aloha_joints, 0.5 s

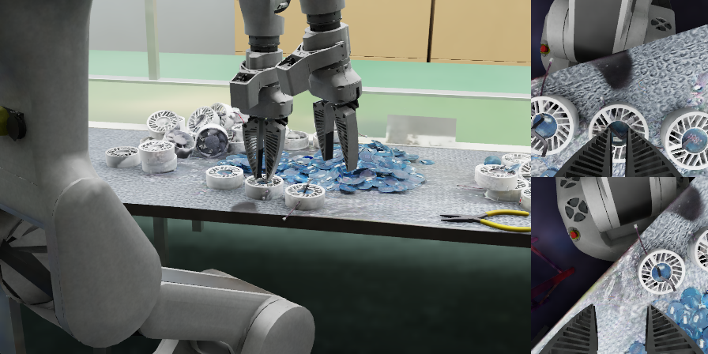R joints 32 -22 -133 -97 8 6 55, 528 -73 107, 17 -5 -99, 29 96 0, 59. L joints -22 21 134 -81 -7 -25 -53, 509 92 44, 0 0 -100, -23 97 0, 17. Camera -469 -793 515, 70 63 -34, 67 -74 0
[-0.376, 0.364, 2.332, -1.412, -0.119, -0.437, -0.927, 0.14, 0.557, -0.378, -2.329, -1.696, 0.144, 0.112, 0.954, 0.49]

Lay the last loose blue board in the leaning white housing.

[-0.526, 0.422, 2.332, -1.624, -0.129, -0.307, -0.957, 0.47, 0.557, -0.378, -2.329, -1.696, 0.144, 0.112, 0.954, 0.50]
